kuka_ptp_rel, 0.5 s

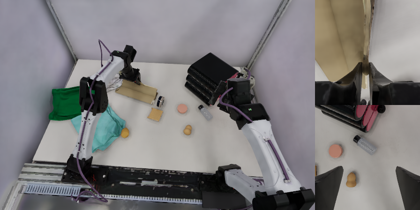R joints 11 58 61 -45 19 29, 280 -286 240, 75 -17 -63, -35 -92 -17, 84. L joints -16 142 132 -62 0 -88, 521 124 66, 27 -8 -96, 91 -29 28, 9. Camera -177 -28 890, 55 3 -83, 6 -100 0

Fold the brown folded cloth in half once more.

L: PTP_REL {A1 0.13, A2 0.05, A3 -0.99, A4 1.14, A5 0.31, A6 0.08}
L: GRIP(23.5)
